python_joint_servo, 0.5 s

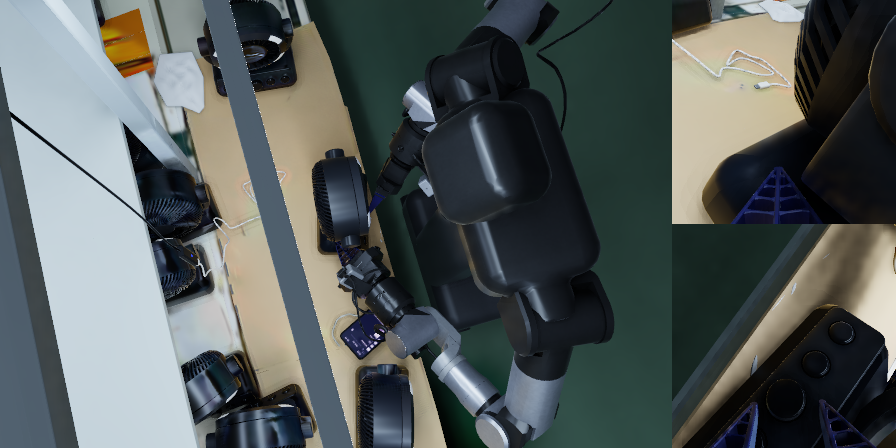R joints 43 -41 25 -138 161 -27 -25, 172 -129 54, 51 48 -71, 43 58 69, 39. L joints -18 43 -62 -104 -179 3 -138, 279 -66 76, 40 -88 -26, -80 -47 37, 0. Camera 346 165 1586, -5 -18 -98, -96 27 0
right.servo_j([0.745, -0.716, 0.442, -2.404, 2.804, -0.468, -0.432])
right.gripper.move(0.039)
left.servo_j([-0.313, 0.746, -1.083, -1.821, -3.129, 0.044, -2.411])
left.gripper.move(0.000)

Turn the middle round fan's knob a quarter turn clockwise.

right.servo_j([0.717, -0.652, 0.424, -2.364, 2.735, -0.500, -0.525])
right.gripper.move(0.040)
left.servo_j([-0.310, 0.747, -1.086, -1.816, -3.127, 0.029, -2.413])
